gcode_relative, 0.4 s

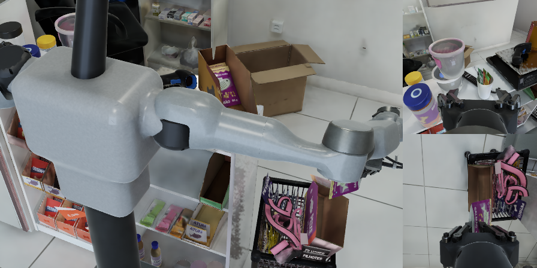R 470 -594 -18, 36 11 -93, -16 99 6, 16. L 302 441 241, 76 -33 -57, -41 -91 -2, 89. Camera -754 -606 1094, 70 31 -64, 41 -91 0

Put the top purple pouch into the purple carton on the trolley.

T1 G91 G1 X-2.4 Y-15.5 Z-38.6 A-5.2 B9.4 C2.8 S0.5
